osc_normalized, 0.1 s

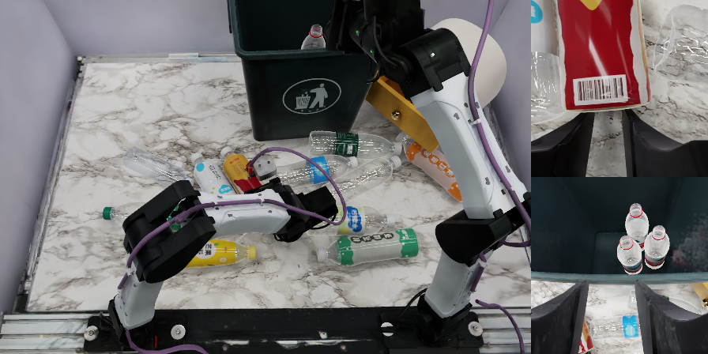R 434 -105 417, 90 19 -40, 13 -98 -16, 46. L 266 36 40, 69 32 -65, 43 -90 1, 28. Camera -168 36 974, 48 0 -87, -1 -100 0

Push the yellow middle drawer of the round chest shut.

[-0.036, -0.056, -0.136, -0.034, 0.038, -0.182, -0.01, 0.000, 0.000, 0.000, 0.000, 0.000, 0.000, 0.39]
